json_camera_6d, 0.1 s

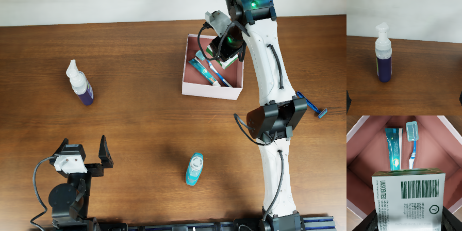R 151 -193 876, -13 16 98, 76 -61 21, 52. L -233 67 762, -3 -87 49, 100 -7 -7, 98. Camera 910, 0 -36 -93
{"right": {"position": [0.151, -0.193, 0.876], "rotation": [-0.632, -0.774, 0.043, 0.763, -0.612, 0.205], "gripper": 0.052}, "left": {"position": [-0.233, 0.067, 0.762], "rotation": [-0.094, -0.484, -0.870, 0.995, -0.071, -0.069], "gripper": 0.098}}

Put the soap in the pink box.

{"right": {"position": [0.147, -0.172, 0.945], "rotation": [-0.610, -0.782, 0.130, 0.786, -0.575, 0.226], "gripper": 0.011}, "left": {"position": [-0.233, 0.067, 0.762], "rotation": [-0.095, -0.484, -0.870, 0.995, -0.071, -0.069], "gripper": 0.098}}
